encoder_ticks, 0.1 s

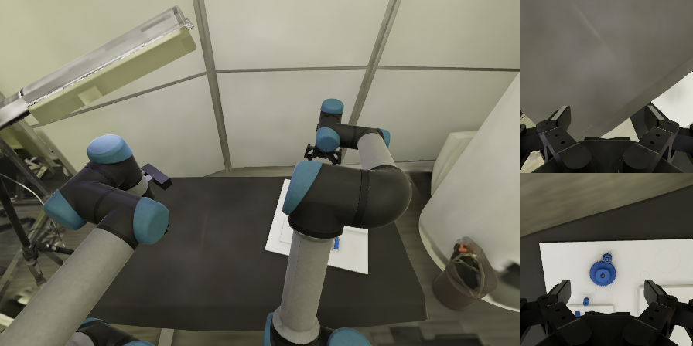R joints -198 -62 82 -110 -90 2, 675 -327 167, 0 0 -100, -34 -94 0, 85. L joints -204 -117 115 -90 -90 17, 331 247 320, 2 -2 -100, -66 -75 0, 85. Camera -113 -48 970, 69 -2 -72, -5 -100 -2
-203,1341,2985,796,1019,2071,85,-274,715,3358,1030,1019,2247,85

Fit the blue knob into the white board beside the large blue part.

-204,1336,2984,798,1021,2071,85,-274,715,3358,1030,1019,2247,85
